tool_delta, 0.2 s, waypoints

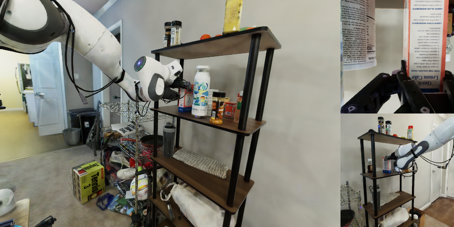R 99 25 818, 65 27 71, -74 0 68, 36. Camera 167, 1 22 98, 100 -4 0

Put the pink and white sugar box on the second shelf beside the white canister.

R501500500500500500526
